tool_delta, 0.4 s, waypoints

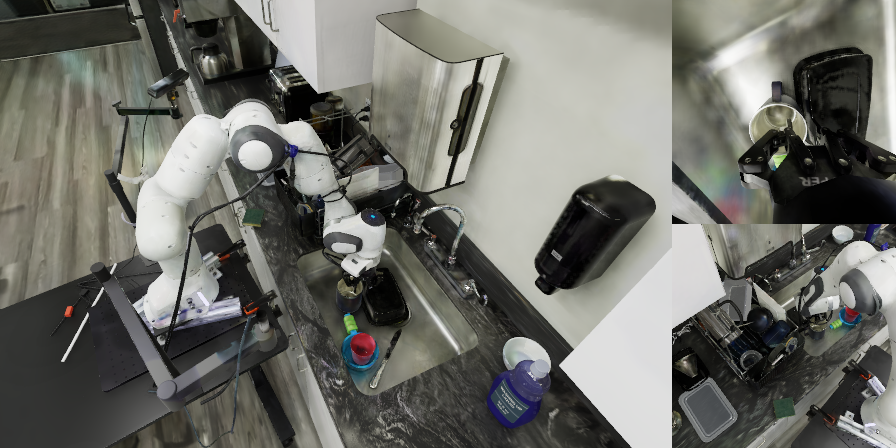R 85 1090 758, -5 100 -1, 100 5 4, 37. Camera 1172, 0 71 70, 100 0 0

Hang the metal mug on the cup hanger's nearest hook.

R501505505500502499464
